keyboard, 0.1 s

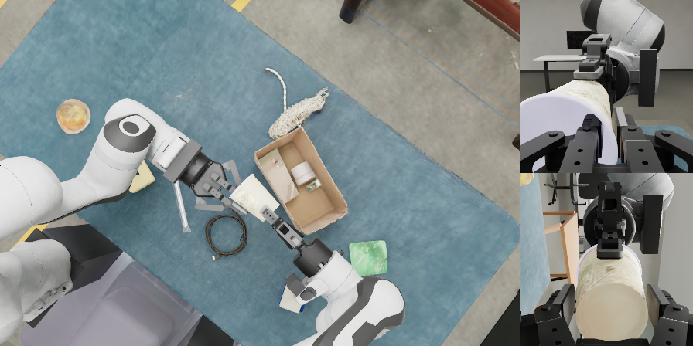R 16 1006 -14, -72 -1 70, 0 -100 0, 54. L -36 1006 2, 80 1 -60, -60 0 -80, 10. Camera 1307, 0 100 7, 100 0 0

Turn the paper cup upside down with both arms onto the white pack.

R> d1 L> z10
